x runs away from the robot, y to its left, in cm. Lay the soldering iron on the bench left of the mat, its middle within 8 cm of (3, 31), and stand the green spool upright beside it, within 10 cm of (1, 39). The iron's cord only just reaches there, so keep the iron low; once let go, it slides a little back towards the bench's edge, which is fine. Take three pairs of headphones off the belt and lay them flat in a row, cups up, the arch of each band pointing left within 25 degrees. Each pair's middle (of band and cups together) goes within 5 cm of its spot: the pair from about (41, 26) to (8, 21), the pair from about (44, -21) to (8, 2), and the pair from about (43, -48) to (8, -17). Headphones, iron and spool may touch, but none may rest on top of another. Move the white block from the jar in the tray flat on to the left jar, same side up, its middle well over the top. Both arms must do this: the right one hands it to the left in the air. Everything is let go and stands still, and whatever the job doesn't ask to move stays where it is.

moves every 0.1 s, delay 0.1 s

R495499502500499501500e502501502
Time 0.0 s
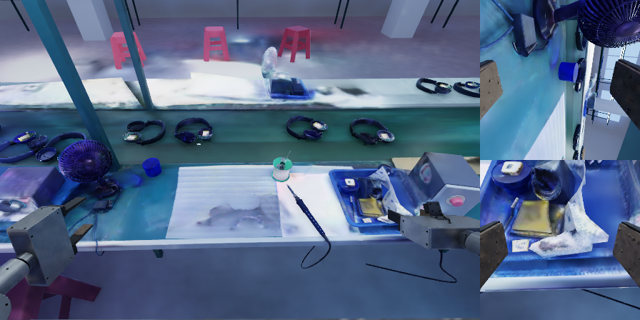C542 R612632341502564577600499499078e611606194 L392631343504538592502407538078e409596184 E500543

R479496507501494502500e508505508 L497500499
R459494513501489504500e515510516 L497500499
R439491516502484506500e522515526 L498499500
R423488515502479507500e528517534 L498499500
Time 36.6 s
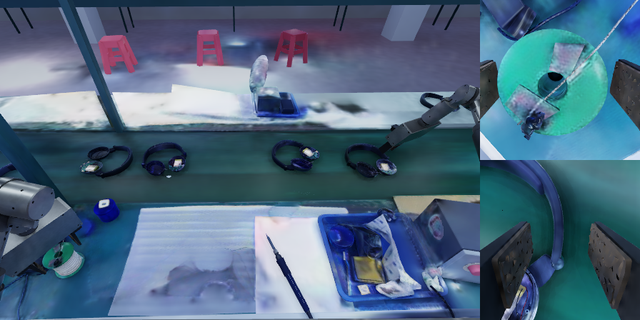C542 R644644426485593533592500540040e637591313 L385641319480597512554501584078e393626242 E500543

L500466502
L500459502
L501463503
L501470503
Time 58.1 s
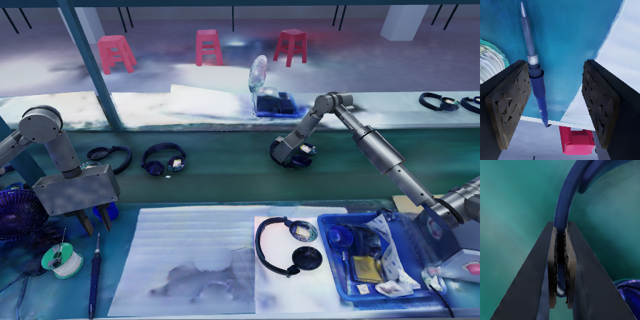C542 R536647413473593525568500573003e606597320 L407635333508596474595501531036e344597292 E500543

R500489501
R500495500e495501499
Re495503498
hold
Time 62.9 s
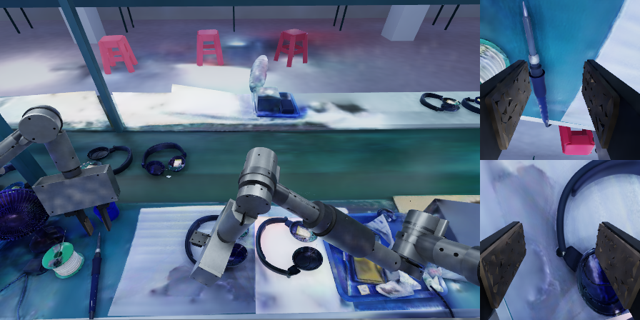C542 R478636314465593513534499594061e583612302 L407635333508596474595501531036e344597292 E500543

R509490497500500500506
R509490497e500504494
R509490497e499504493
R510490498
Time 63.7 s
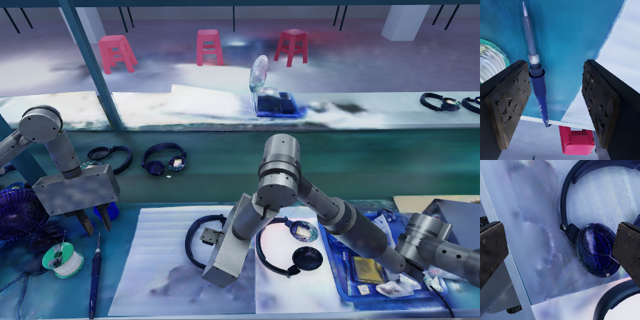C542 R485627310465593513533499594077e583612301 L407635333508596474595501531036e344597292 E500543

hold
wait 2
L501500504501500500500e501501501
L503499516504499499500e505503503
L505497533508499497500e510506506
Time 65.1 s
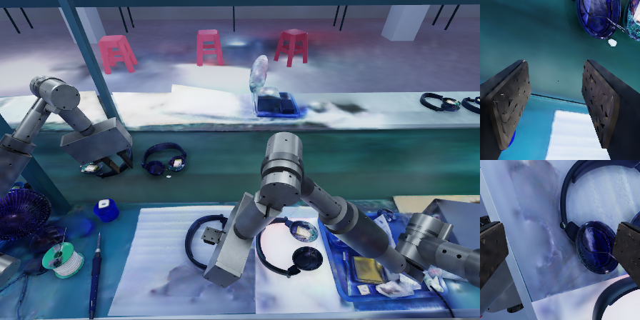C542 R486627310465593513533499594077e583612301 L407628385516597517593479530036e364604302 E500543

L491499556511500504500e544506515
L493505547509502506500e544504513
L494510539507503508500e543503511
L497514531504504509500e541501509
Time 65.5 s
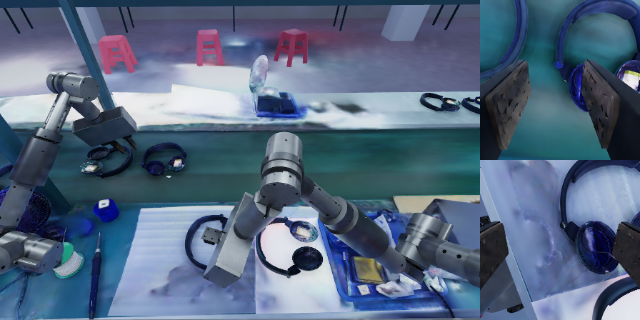C542 R486627310465593513533499594077e583612301 L401629411509593535595482524036e384607309 E500543

L502516524502505509500e539499507
L505516518501506508500e535499505
L507515512500506508500e530498503
L507513509500506507500e524498502
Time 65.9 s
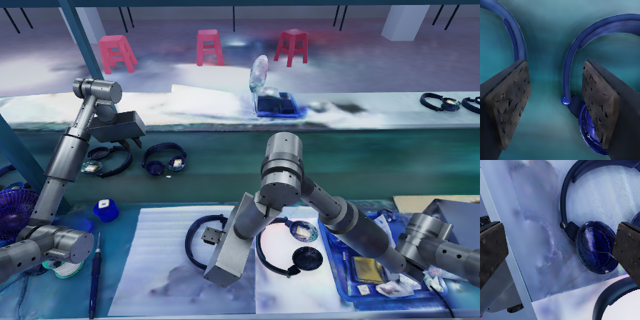C542 R486627310465593513533499594077e583612301 L401635420500593537598494516036e399607312 E500543

L507510506499505505500e518498501
L504506503499502503500e511498501
L502501501e504500500
hold
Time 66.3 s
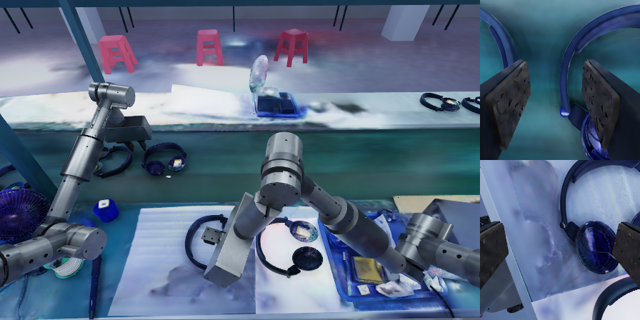C542 R486627310465593513533499594077e583612301 L403639423496593537599500511036e405606312 E500543

hold
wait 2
L503513500500503500500
L506526501500506500500
L505531501500505500500
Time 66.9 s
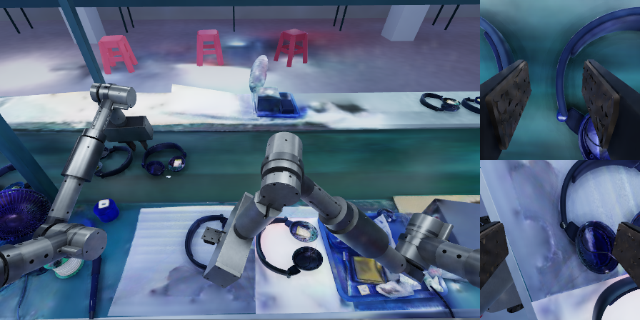C542 R486627310465593513533499594077e583612301 L404641424497592538600500508036e406607312 E500543

L501530499
L500519499
L500507499500500500464
L500502500500500500464
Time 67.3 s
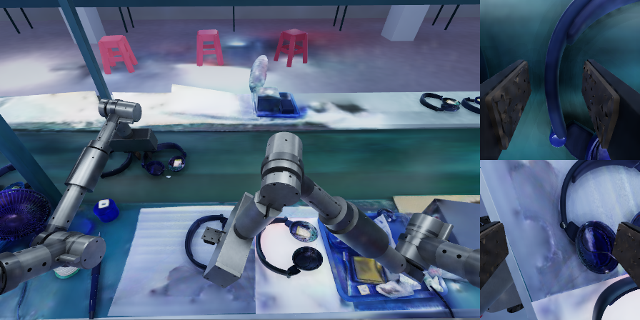C542 R486627310465593513533499594077e583612301 L405651423498593537600501504027e405609309 E500543

L500500500500500500482
hold
hold
hold
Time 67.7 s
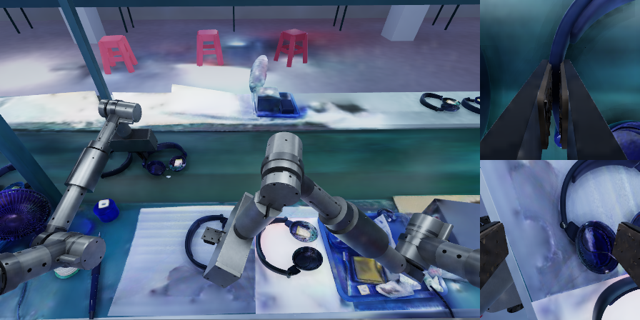C542 R486627310465593513533499594077e583612301 L405651423497593537600501504004e405609309 E500543

L500490500
L500480500
L501476501
L501475501
L500485501
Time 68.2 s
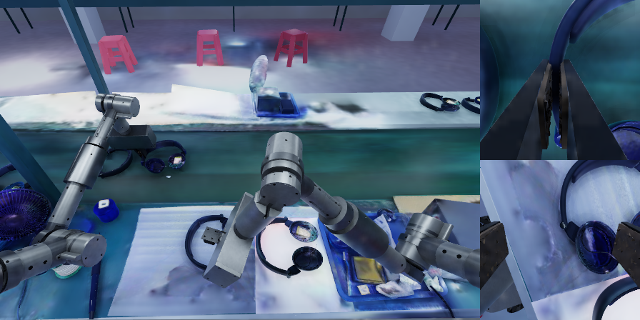C542 R486627310465593513533500594077e583612301 L405645422498593536600501505004e406608310 E500543

L500496501
hold
hold
hold
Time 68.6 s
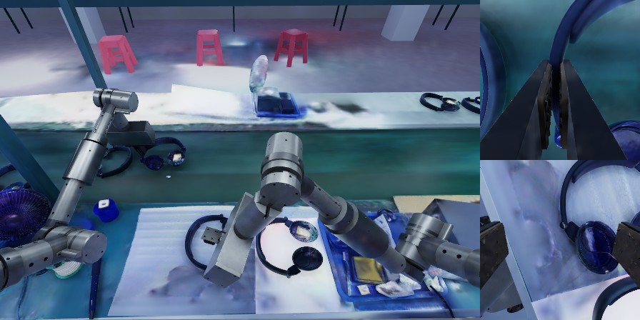C542 R486627310465593513533500594077e583612301 L405643422498593536600501504004e406607311 E500543

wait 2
L500500499e499501499
L499499496500498500498e498502498
L498499492499495500498e497503496
L498499488499493500498e496504495
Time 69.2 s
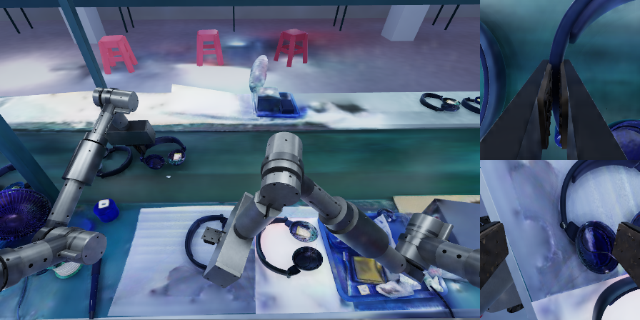C542 R486627310465593513533500594077e583612301 L406642422497593537600500506004e405608311 E500543

L499498485499492501498e495506492
L499499481499491501498e494507490
L499499477499489501498e493508488
L501499473499487501498e492509487
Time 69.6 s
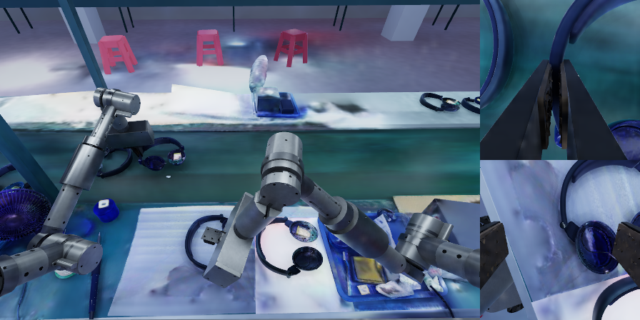C542 R486627310465593513533500594077e583612301 L405640417493593535598501517004e404609309 E500543

L503499470499487501498e491509486
L505500467500486501498e490510484
L507501463500485501498e490510482
L508503459499486501498e491510482
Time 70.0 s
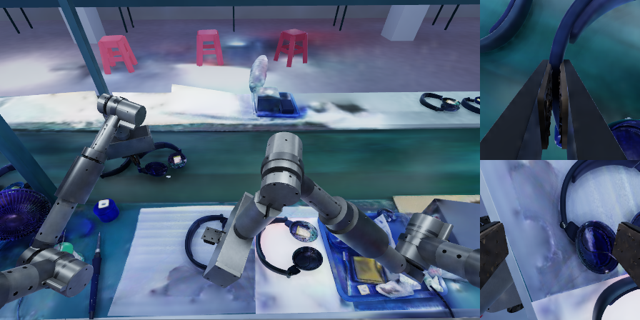C542 R486627310465593513533500594077e583612301 L407640402484593532591502540004e400614302 E500543

L510503457500486501498e491510481
L512504454500485501498e491510480
L513505451500485501498e491509479
L514505449501486500498e491509478
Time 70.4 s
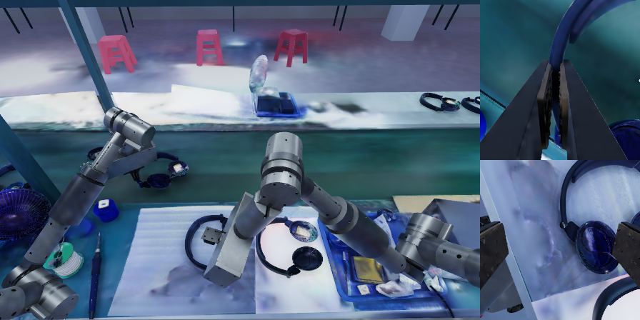C542 R486627310465593513533500594077e583612301 L411641384476593528580503560004e396617294 E500543

L514505447501486500498e492508478
L514506446500486500498e493507479
L513506446500487500498e494507479
L512505446500488500498e494506479
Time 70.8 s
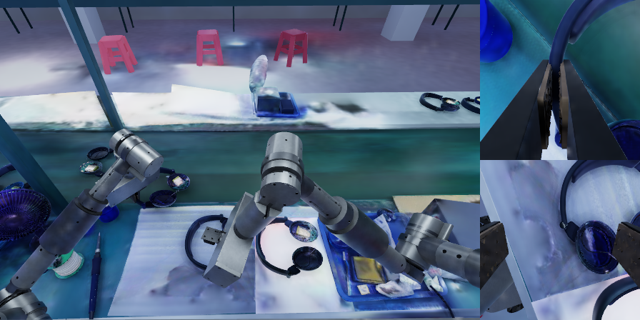C542 R486627310465593513533500594077e583612301 L417642362471593523565502576004e392621285 E500543

L511504447500488500498e494505479
L509503449500489500498e495505480
L508502451500490500498e496504480
L506502455500491500498e496503482
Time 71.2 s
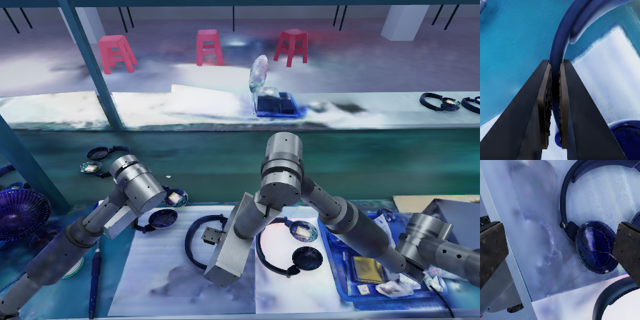C542 R486627310465593513533500594077e583612301 L422644340467593518550501587004e390623277 E500543

L505501459500492500498e496503484
L504500463500493500498e497502486
L503500469500494500498e498502487
L502500476500496500498e499501490
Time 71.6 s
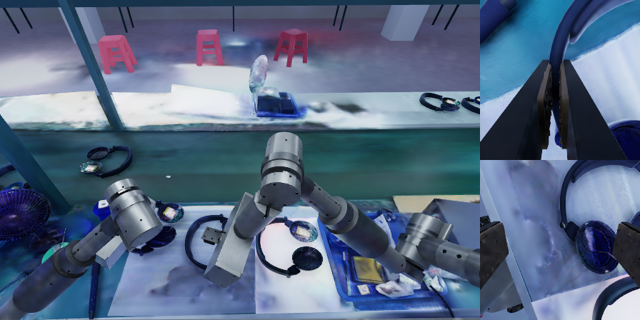C542 R486627310465593513533500594077e583612301 L424644324465593515539500592004e389624271 E500543

L501499483500497500498e499501493
L500500490e500501496
L500500496e500500498
hold
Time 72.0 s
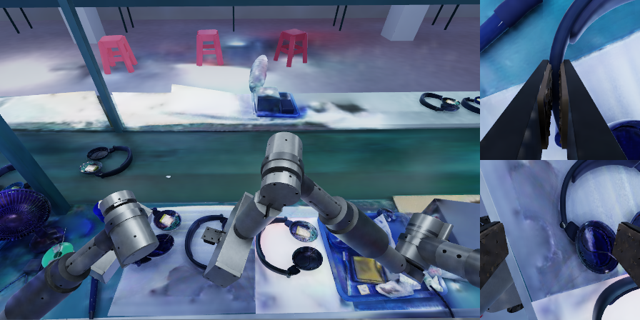C542 R486627310465593513533500594077e583612301 L424644318465593513536500593004e388624268 E500543

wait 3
L500507499
L500513499
L500515499
L499515500
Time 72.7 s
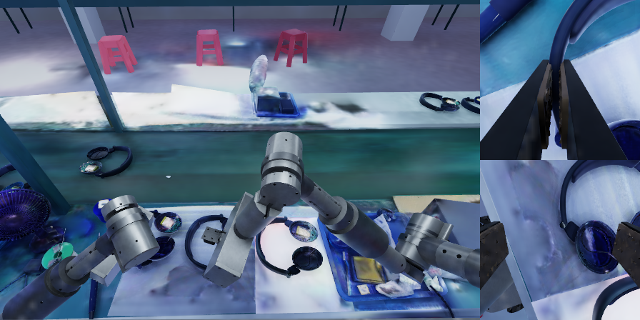C542 R486627310465593513533500594077e583612301 L424646318465593513536500593004e387625266 E500543

L499509500499500500530
L500503500500500500530
L500500500500500500515
hold
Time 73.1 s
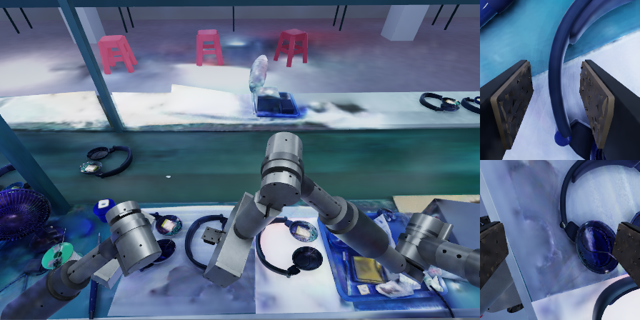C542 R486627310465593513533500594077e583612301 L424650318465593513536500593033e386625264 E500543

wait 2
L500489500
L500477500
L501470501506500500540
L501468502512500500540
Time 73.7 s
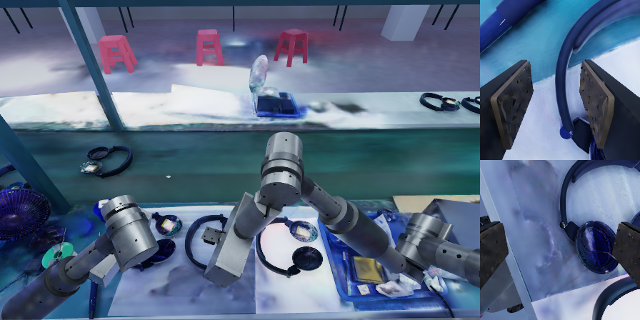C542 R486627310465593513533500594077e583612301 L423644317464592514535500594042e387624266 E500543

L500477501512500500528
L500485501510500500507
L500493500505500500500
Le501501495
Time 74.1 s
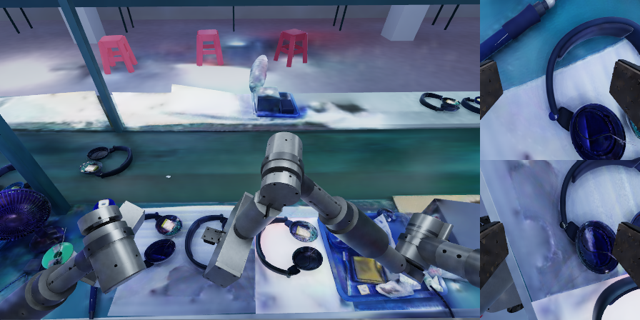C542 R486627310465593513533500594077e583612301 L424635318465589527535486592078e387624269 E500543

Le502501495
hold
hold
hold
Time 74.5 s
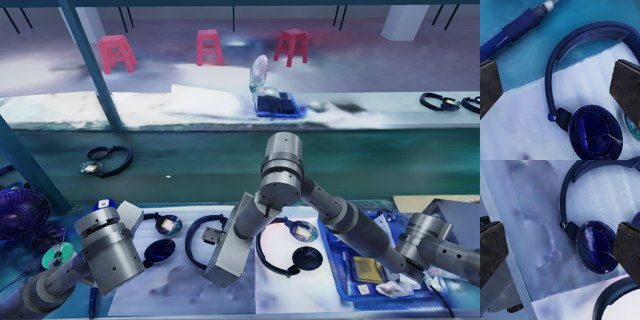C542 R486627310465593513533500594077e583612301 L424635318464589529535484592078e387624268 E500543

hold
hold
hold
hold
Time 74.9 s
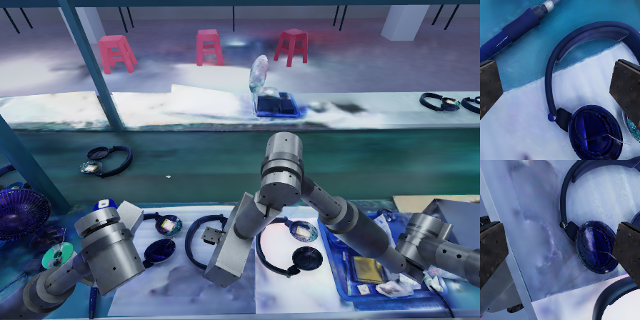C542 R486627310465593513533500594077e583612301 L424635318464589529535484592078e387624268 E500543

hold
hold
hold
hold
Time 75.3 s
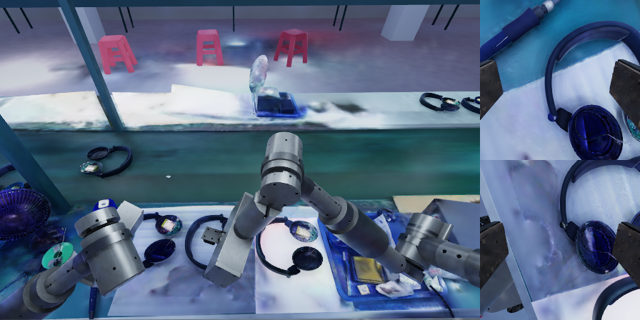C542 R486627310465593513533500594077e583612301 L424635318464589529535484592078e387624268 E500543

hold
hold
hold
hold
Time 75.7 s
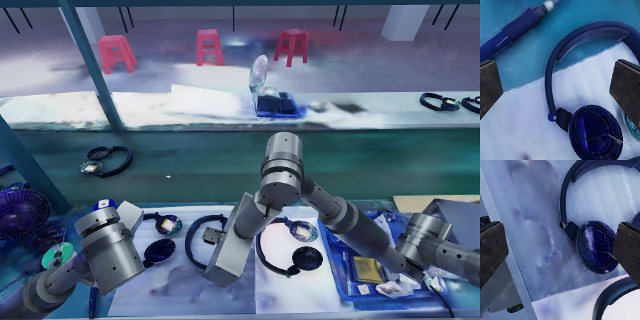C542 R486627310465593513533500594077e583612301 L424635318464589529535484592078e387624268 E500543

done
